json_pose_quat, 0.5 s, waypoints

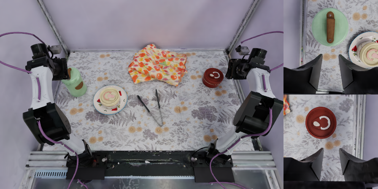R 410 -448 166, 68 1 -73, 0 -100 -1, 39. L 366 430 220, 59 6 -80, 12 -99 1, 39. Camera -176 19 937, 52 2 -86, 0 -100 -2
{"right": {"position": [0.410, -0.448, 0.166], "rotation": [0.007, -0.930, 0.002, -0.367], "gripper": 0.039}, "left": {"position": [0.366, 0.430, 0.220], "rotation": [0.013, -0.947, -0.058, -0.314], "gripper": 0.039}}

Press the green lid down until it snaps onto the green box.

{"right": {"rotation": [0.006, -0.930, 0.002, -0.367], "gripper": 0.040}, "left": {"position": [0.360, 0.430, 0.233], "rotation": [0.014, -0.933, -0.051, -0.356], "gripper": 0.040}}
